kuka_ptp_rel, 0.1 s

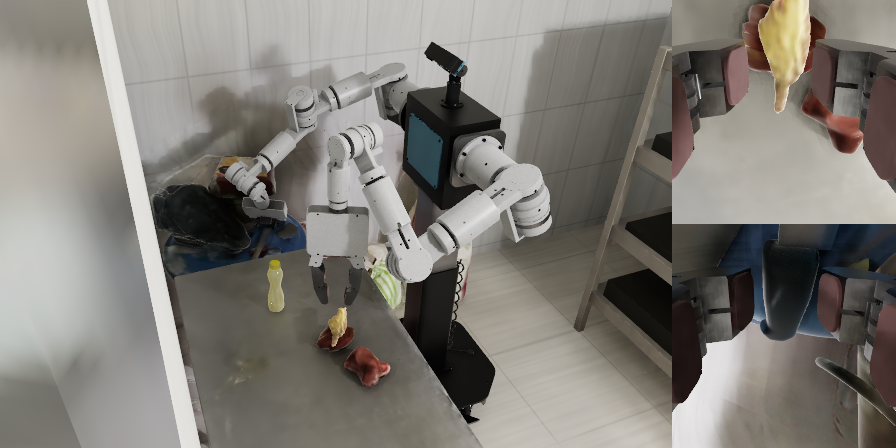R joints -14 95 -18 -24 72 104 -34, 481 -491 -124, -22 -64 -74, 90 -42 9, 53. L joints -156 -83 127 -99 -61 140 47, 498 340 160, 3 2 -100, -91 42 -1, 53. Camera 909 1477 1232, -28 -78 -56, -94 34 0

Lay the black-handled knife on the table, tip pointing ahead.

R: PTP_REL {A1 -0.07, A2 0.02, A3 0.01, A4 -0.02, A5 -0.01, A6 -0.06, A7 0.24}
R: GRIP(46.4)
L: GRIP(52.6)
